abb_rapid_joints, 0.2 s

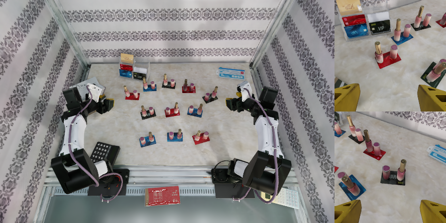R joints -20 67 48 -22 -42 -31, 336 -310 201, 75 43 -50, 50 -87 1, 58. L joints 20 68 48 -22 43 31, 338 310 200, 74 -44 -51, -50 -86 1, 57. Camera -174 0 957, 50 1 -87, 0 -100 -2
T_ROB_R: MoveAbsJ [-19.5,67.3,47.9,-22.4,-41.6,-30.5], vmax, fine, tool0;
T_ROB_R: g_MoveTo 57.8;
T_ROB_L: MoveAbsJ [20.0,68.3,48.4,-22.4,42.8,31.2], vmax, fine, tool0;
T_ROB_L: g_MoveTo 56.8;

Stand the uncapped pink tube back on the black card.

Stop;
